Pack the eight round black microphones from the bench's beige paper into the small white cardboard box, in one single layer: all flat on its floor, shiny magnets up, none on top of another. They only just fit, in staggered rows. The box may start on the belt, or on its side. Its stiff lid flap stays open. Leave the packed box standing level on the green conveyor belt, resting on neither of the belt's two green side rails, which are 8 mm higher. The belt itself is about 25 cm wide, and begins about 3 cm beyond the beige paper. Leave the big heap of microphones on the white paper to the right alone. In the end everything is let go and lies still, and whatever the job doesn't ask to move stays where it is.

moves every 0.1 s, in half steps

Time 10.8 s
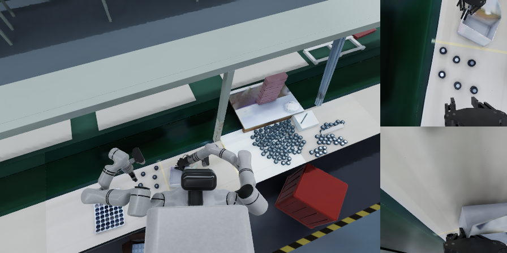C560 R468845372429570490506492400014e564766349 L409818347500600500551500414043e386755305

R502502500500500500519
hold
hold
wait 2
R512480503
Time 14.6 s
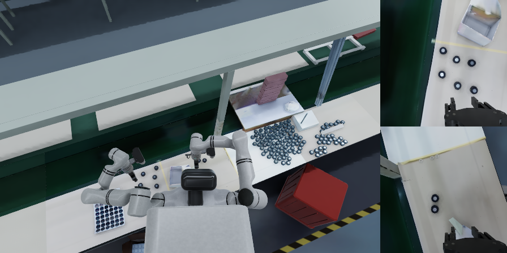C560 R503821367500600500508500400042e554728361 L409818347500600500551500414043e386755305

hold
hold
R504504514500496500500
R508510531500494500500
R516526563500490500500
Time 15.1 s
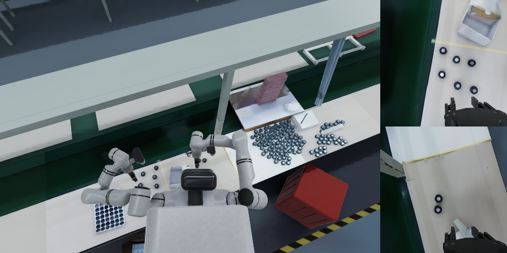C560 R504822372499600500513500401042e554730361 L409818347500600500551500414043e386755305

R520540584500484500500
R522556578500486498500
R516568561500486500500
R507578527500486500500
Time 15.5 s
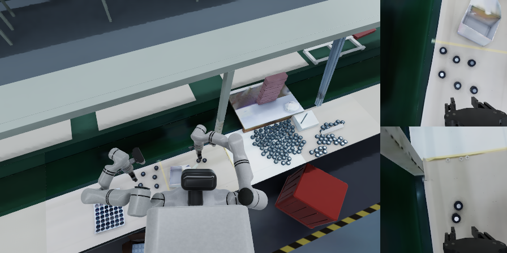C560 R507833387500600501525501403042e551737360 L409818347500600500551500414043e386755305

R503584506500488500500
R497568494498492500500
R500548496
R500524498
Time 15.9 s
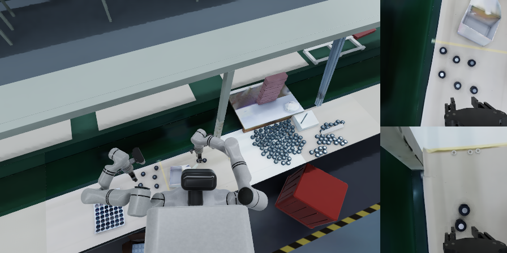C560 R507845387500600500529500404042e548744358 L409818347500600500551500414043e386755305

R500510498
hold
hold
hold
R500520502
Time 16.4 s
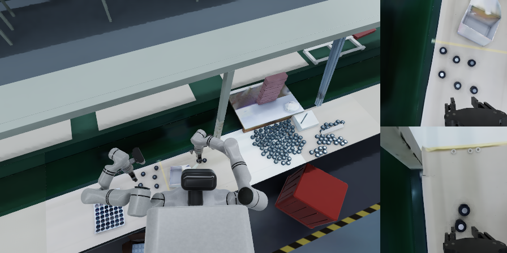C560 R507846387500600500529500404042e547746358 L409818347500600500551500414043e386755305

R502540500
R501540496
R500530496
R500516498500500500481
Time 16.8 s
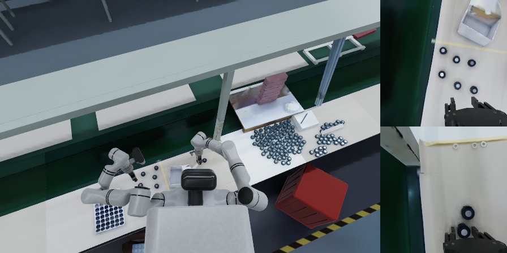C560 R507852387500600500529500404040e545749356 L409818347500600500551500414043e386755305

R502508498500500500481
R500502500500500500487
hold
hold
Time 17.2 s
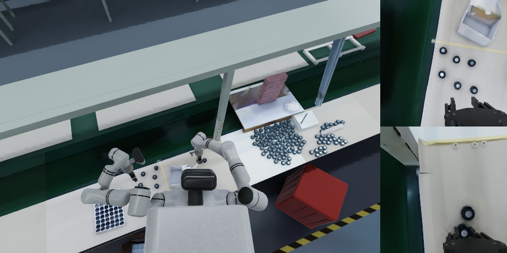C560 R508853387500600500529500404029e544749356 L409818347500600500551500414043e386755305

hold
R494478515500500500506
R488456532
R471430526502504500500
R458418505502506500500
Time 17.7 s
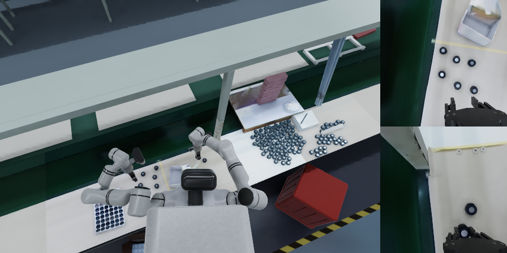C560 R504843391500600501527500404029e540745356 L409818347500600500551500414043e386755305

R433426464502506502500
R421440433504510501500
R410464408504508501500
R408482409506510501500
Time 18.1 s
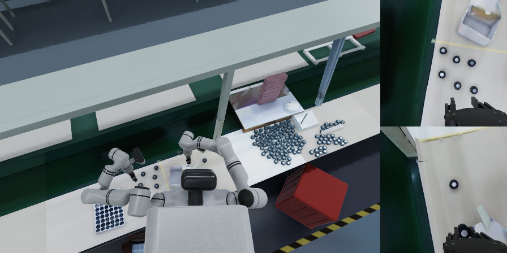C560 R488833377499600503517503401029e535738356 L409818347500600500551500414043e386755305

R403496401504510500500
R403500399504508500500
R421502415504506500500
R437504431504504500500
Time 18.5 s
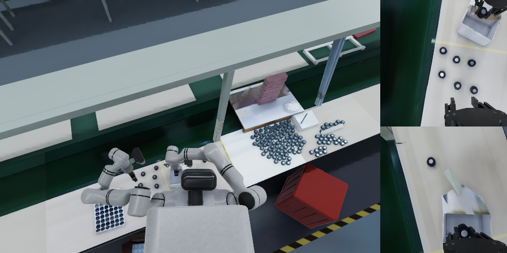C560 R471833359499600506509506401029e522737349 L409818347500600500551500414043e386755305

R461502460
R483502480e486508488 Le500500502
R493500493500502500500
R497500494
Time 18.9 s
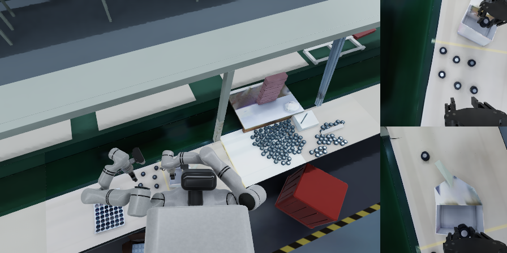C560 R467833355499600507508507401029e518738345 L409818347500600500551500414043e386755305

hold
hold
hold
R516518498
R534536498
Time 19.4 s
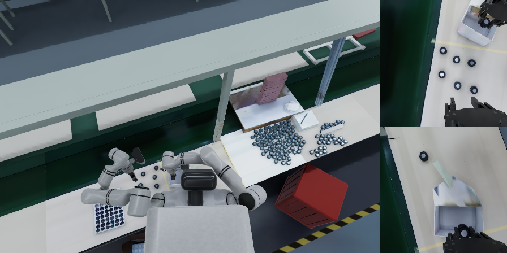C560 R468835355500600507508507401029e519739346 L409818347500600500551500414043e386755305

R544552499
R542556499
R528556497
R514554498
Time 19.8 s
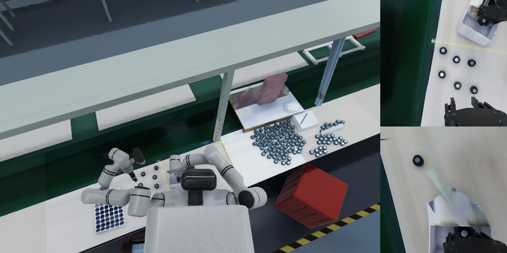C560 R475846355500600507508507401029e524744349 L409818347500600500551500414043e386755305

R504540498e497512494
R504526498e496502497
R500512500500500502514
R500506500500500500506
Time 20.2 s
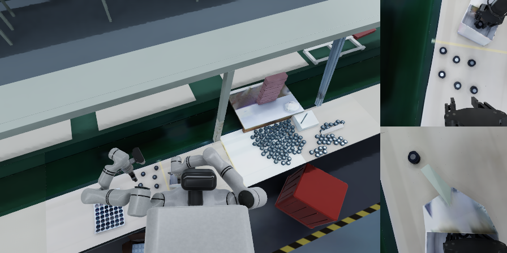C560 R476851355499600507508507401034e524746348 L409818347500600500551500414043e386755305

R500490500
R500476498
R497480510500500502474
R496492521500500500474
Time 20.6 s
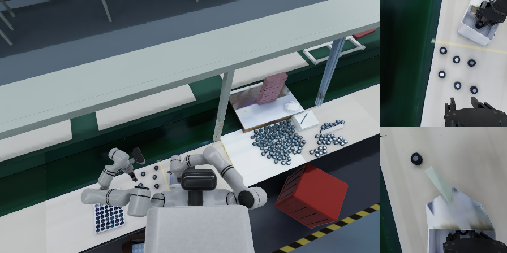C560 R476848356499600507508507401020e524744349 L409817347500600500551500414043e386755305

R495502529500502500480
R495506529500502500494
R496514521
R497520512
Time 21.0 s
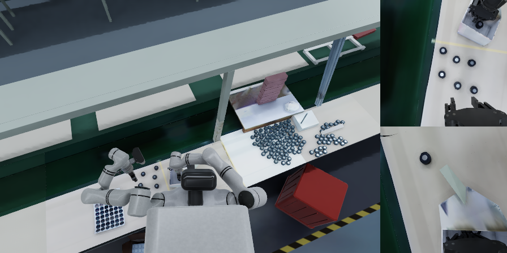C560 R475850362500600508508508401004e523746347 L409817347500600500551500414043e386755305

R498524500e489508489
R500524498e491508489
R499514488500500500510
R502506480500500500510
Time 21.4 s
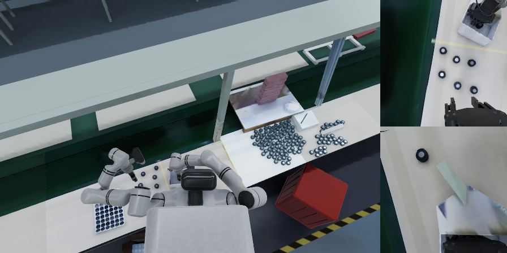C560 R475853360500600507507507400009e522747346 L409817347500600500551500414043e386755305

R505496473500498500523
R507488475500498500518
R506490481500498500512
R504494487
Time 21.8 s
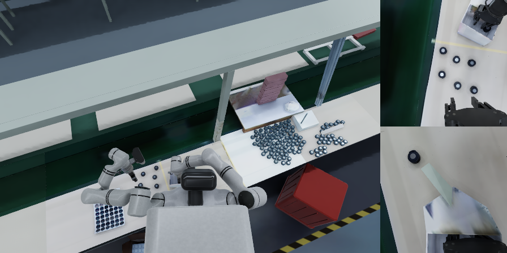C560 R476852355500600507508507401029e523745347 L409817347500600500551500414043e386755305

R501496496
hold
hold
hold
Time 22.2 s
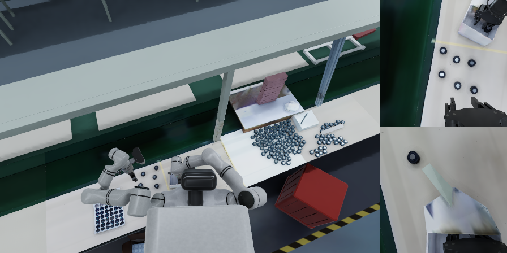C560 R476851355500600507508507401030e523744348 L409817347500600500551500414043e386755305

R498472502500500500513
R496444502500500500513
R499412508500500500509
R504396514
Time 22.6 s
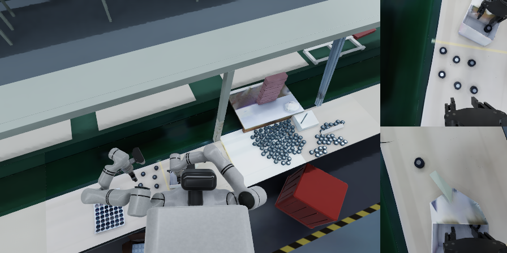C560 R476839355500600506508506401042e526737351 L409817347500600500551500414043e386755305

R535398538498502500500
R567408554
R596440575498504500500
R605466580
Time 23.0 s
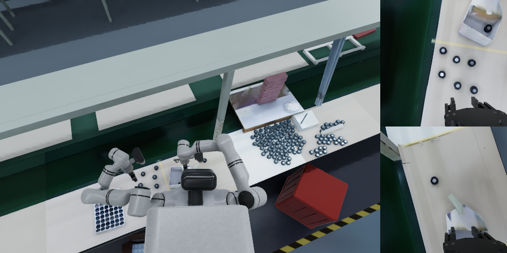C560 R489823366499600505509505401042e540727358 L409817347500600500551500414043e386755305

R613498583496504499500
R610516579496504499500e595528517
R599552570496504500500e578554509
R588582562494504501500
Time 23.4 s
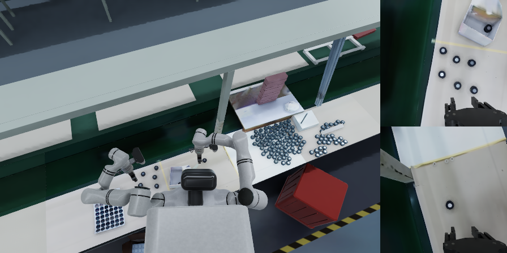C560 R510829382500600503510503401042e556732361 L409817347500600500551500414043e386755305

R565592540494504501500
R546590527
R524566511
R515540506
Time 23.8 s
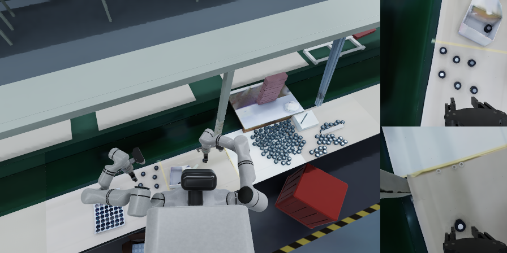C560 R518844387499600501508501400042e559742360 L409817347500600500551500414043e386755305

R504518501
R504508500
hold
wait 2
R502522498
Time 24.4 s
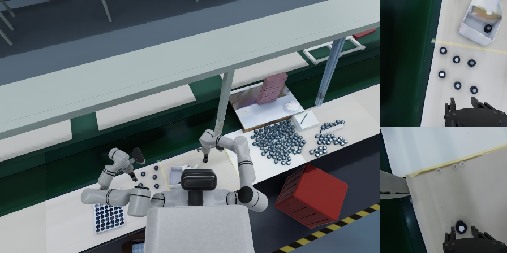C560 R519846388499600501508501400042e559744359 L409817347500600500551500414043e386755305

R500542498498500498500
R500540496
R497528494
R500516496500500500481
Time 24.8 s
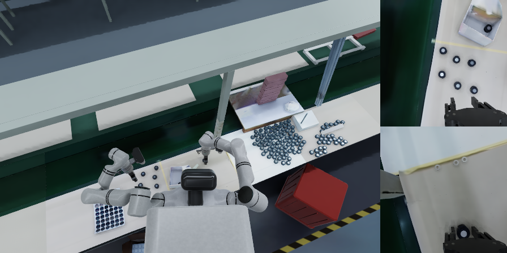C560 R519852387500600500508500400040e556748358 L409817347500600500551500414043e386755305

R502508500500500500481
R500502500500500500487
hold
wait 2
R500472498500500502506
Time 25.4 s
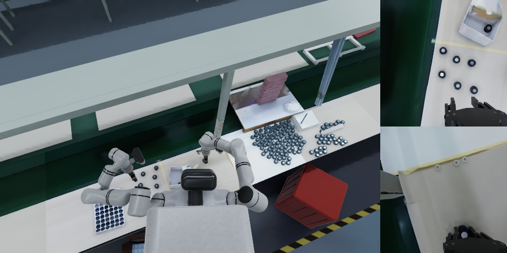C560 R519852387500600500508500400028e557747358 L409817347500600500551500414043e386755305

R500444498
R497416504500502502500
R489404505500500504500
R447424494501500506500
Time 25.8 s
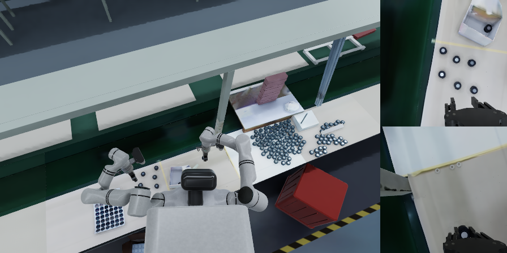C560 R516837386498600500507500400028e559739360 L409817347500600500551500414043e386755305

R411448485501500506500
R381476462499498508500
R375492453499498508500e420516488
R381500436499496506500e426520485
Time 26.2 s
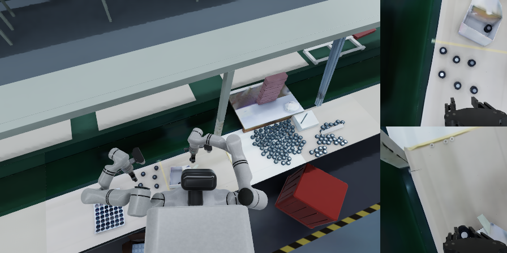C560 R494832379492600499506500400028e547738359 L409817347500600500551500414043e386755305

R392502425500496504500
R399502414499496506500
R400500408499496508500
R420502419501498506500
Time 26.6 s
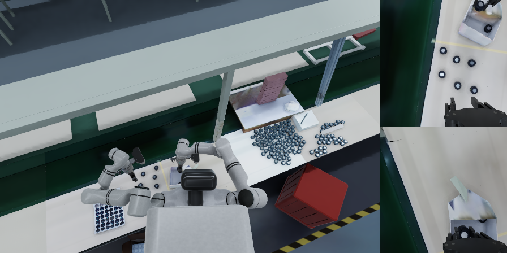C560 R474833363488599499506500400028e535739355 L409817347500600500551500414043e386755305

R435500429501496506500
R461500458
R477500475
R491498493
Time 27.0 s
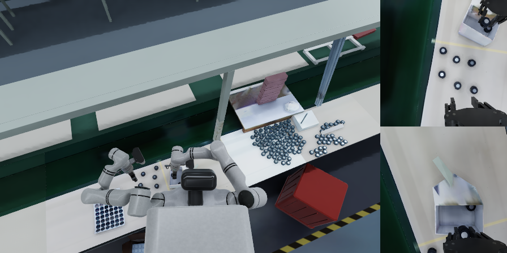C560 R467833355486599499508500400028e530740353 L409817347500600500551500414043e386755305

R494498497
R498498500
hold
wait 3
R500522496
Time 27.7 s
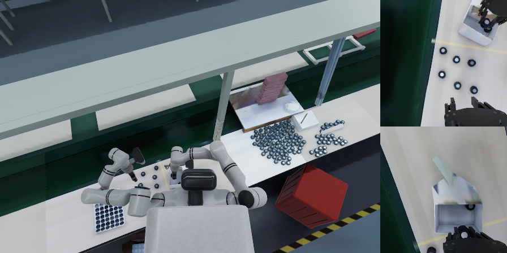C560 R467834355486599499508500400028e529740353 L409817347500600500551500414043e386755305

R503544492
R503560488
R499562488
R492556487
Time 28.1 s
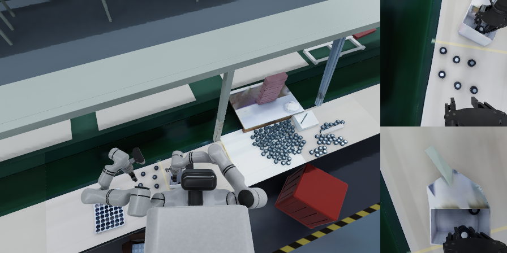C560 R466844353486599499508501400028e528746350 L409817347500600500551500414043e386755305

R490550487
R491536491
R495526493e484504488
R498514496500500500514e487494496
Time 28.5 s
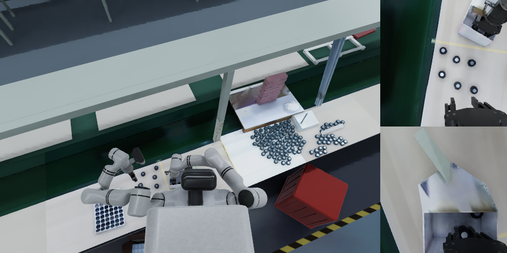C560 R465851352486599499508500400030e525749348 L409817347500600500551500414043e386755305

R496504499500500500507
R498488500
R500478500
R499482510500500500473
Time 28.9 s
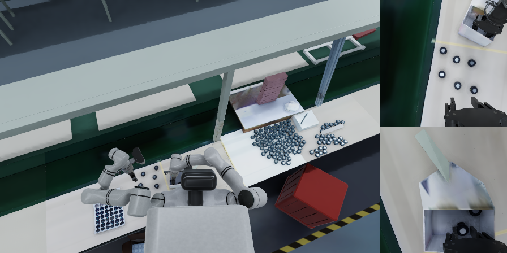C560 R464849352486599499508500400031e524747348 L409817347500600500551500414043e386755305

R500492520500500500474
R499500528500500500480
R498506531498500500494e485498490
R496514521e482502486
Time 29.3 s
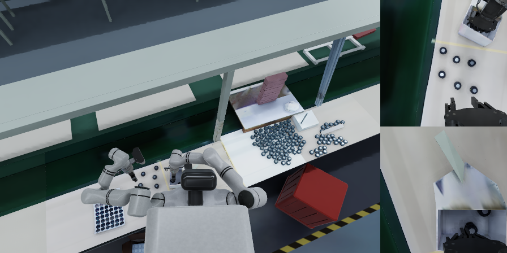C560 R464849358486599499509500400004e523747347 L409817347500600500551500414043e386755305

R496516513
R498520500
R498524498
R498516486500502500506
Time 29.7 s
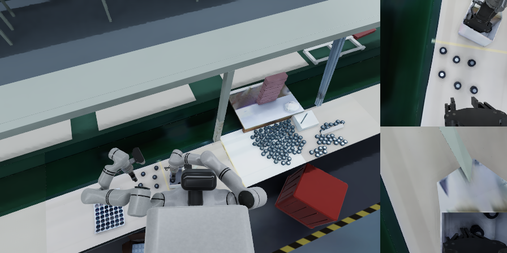C560 R464853359486599499508500400005e521749345 L409817347500600500551500414043e386755305

R497504478500502500506
R497496472500498500514
R499494478502498500511
R498494480500498500507
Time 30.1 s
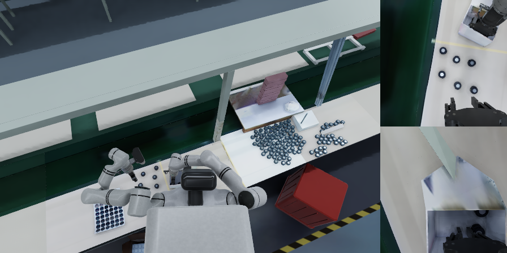C560 R463852353486599499508500400018e521747346 L409817347500600500551500414043e386755305

R498496486
R501498494
hold
hold
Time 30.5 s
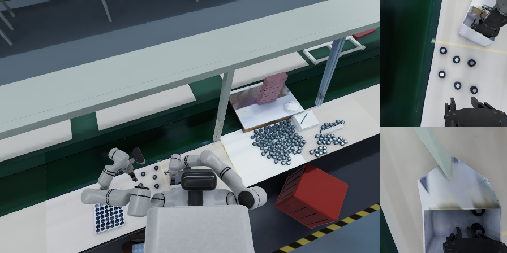C560 R463852352486599499508500400019e522746346 L409817347500600500551500414043e386755305

hold
hold
R509476505500500500524 L502518498500510500500
R515452508500500500524 L503536496500518500500
R520426516502500498516 L507572489498536498500
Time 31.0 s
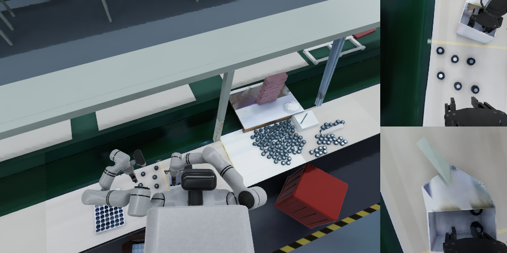C560 R465846352486599498508499400041e524741349 L410823347500600500541500409043e387757303

R520410516 L508598487500550498500e510528465
R539424519501500496500 L510600485500542500500e514528466
R559448525 L507590489500532500500
R590468529501500494500 L505566493500522500500
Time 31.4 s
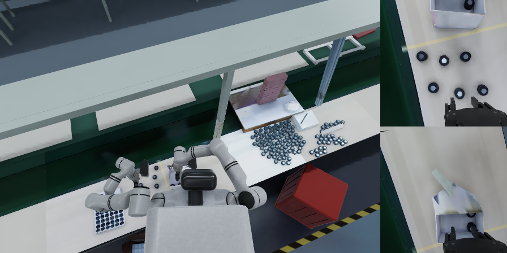C560 R474833355489599499509500400042e533731355 L411841344500600500513500401043e389763297

R615476534501500494500 L503544496500514500500
R626478539501502494500e611486533 L504520500500508498500
R624478539501502494500e614494522 L502506500
R625480537501502494500
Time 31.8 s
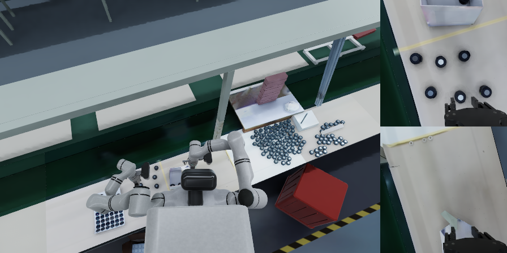C560 R498828361493600499510500401042e553727360 L411845344500600500508500400043e390764296

R627480535501502494500
R627480537501502494500
R627480535501502494500
R615482530499504494500e590494481
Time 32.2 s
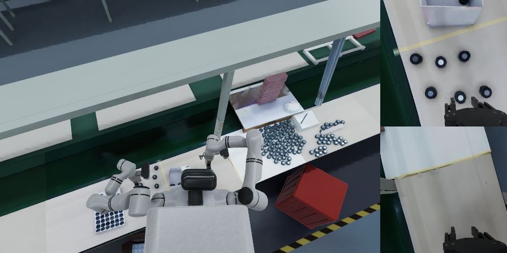C560 R523824368497600500511500401042e573723359 L412845344500600500508500400043e390764296

R602484526499504494500e578500478
R566492516
R541496507
R519496504
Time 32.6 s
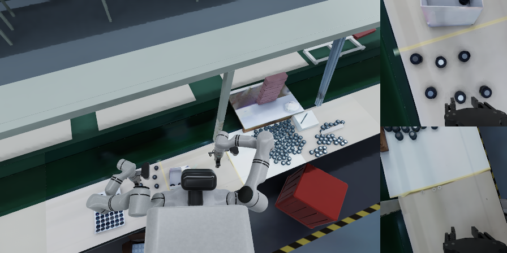C560 R535823371499600500510500400042e583722356 L412845344500600500508500400043e390764296

R514498502
R508498501
hold
hold
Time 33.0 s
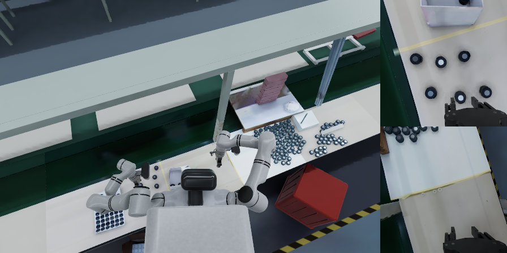C560 R537822371499600500510500400042e584722355 L412845344500600500508500400043e391764296

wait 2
L500520498
L500542498
L500540496
L502528498
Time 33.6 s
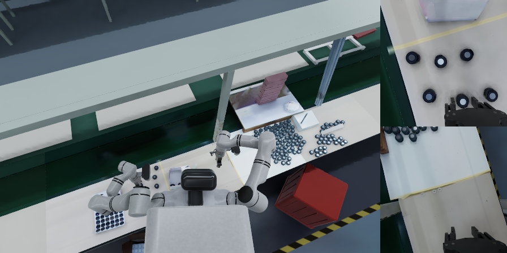C560 R537822371499600500510500400042e584722355 L411851344501600500508500400043e392766295

L500514500500500502481
L500508498500500502481
L500502500500500500487
L502502500500500500495
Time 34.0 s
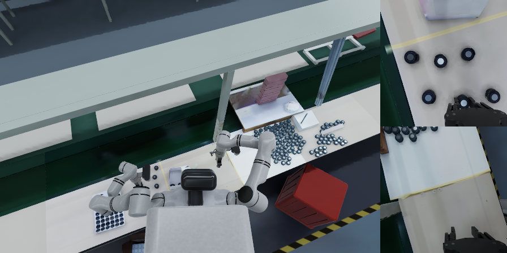C560 R537822371499600500510500400042e584722355 L411853344500600500508500400029e392767296

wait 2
L506480501500500500506
L512460503
L544438511500498500500
L570430514
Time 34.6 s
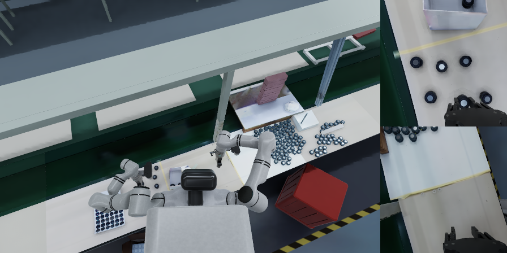C560 R537822371499600500510500400042e584722355 L417844345500600499511499401028e393767300

L602440524502500500500
L614456524
L626470527502502498500
L626480529502500500500
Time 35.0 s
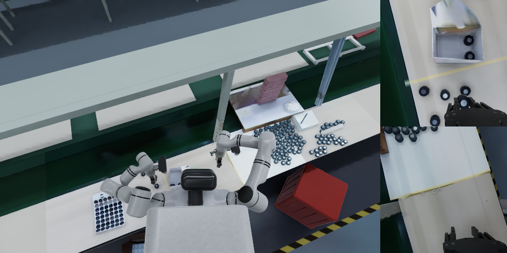C560 R537822371499600500510500400042e584722355 L440836349500600500514500401028e402771318

L624484529
L624486527500502500500e584496596
L599488520e564482577
L577488517502502498500
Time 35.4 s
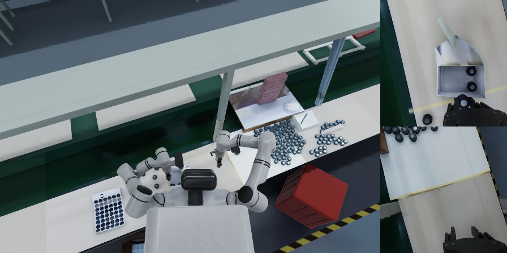C560 R537822371499600500510500400042e584722355 L462833354500600500516500401029e417772335

L544494511
L523498505
L506500501e498482516
Le494484513
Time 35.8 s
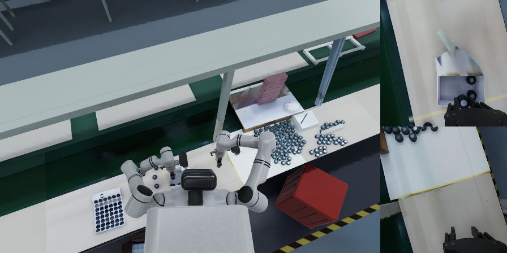C560 R537822371499600500510500400042e584722355 L466833355501600500515500401029e420770339

L496498502
hold
hold
L515518506
L532538512
